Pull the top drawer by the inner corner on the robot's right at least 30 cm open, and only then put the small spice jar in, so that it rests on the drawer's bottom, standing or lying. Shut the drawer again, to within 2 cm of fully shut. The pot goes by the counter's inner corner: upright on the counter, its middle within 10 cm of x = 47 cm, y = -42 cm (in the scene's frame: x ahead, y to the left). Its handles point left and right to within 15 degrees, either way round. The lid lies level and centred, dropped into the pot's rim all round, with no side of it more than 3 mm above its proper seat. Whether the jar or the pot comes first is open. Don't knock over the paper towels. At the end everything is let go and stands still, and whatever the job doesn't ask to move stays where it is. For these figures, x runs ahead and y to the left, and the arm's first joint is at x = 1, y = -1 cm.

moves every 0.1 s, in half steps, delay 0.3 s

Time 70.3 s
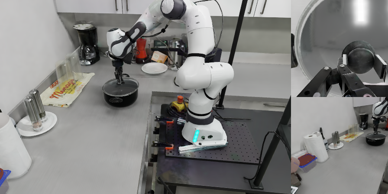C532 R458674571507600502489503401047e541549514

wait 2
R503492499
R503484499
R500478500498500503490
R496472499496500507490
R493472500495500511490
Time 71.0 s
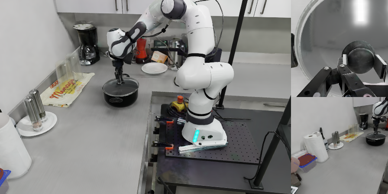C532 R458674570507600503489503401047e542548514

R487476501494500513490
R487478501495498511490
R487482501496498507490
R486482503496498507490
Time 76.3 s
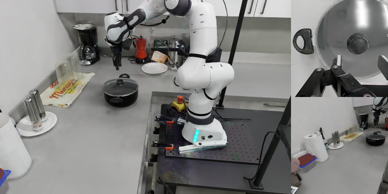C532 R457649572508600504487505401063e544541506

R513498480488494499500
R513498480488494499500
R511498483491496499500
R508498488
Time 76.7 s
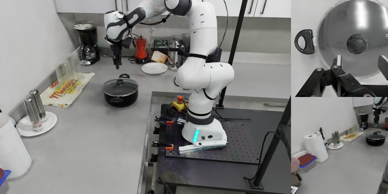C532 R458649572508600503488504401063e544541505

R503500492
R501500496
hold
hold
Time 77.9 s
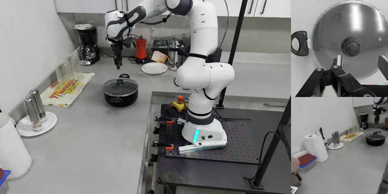C532 R459649570509600499490500401063e545541505

hold
hold
hold
hold
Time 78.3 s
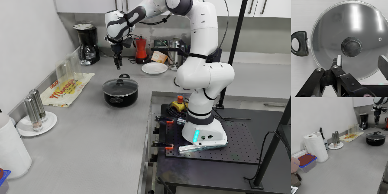C532 R459649570509600499490500401063e545541505

done
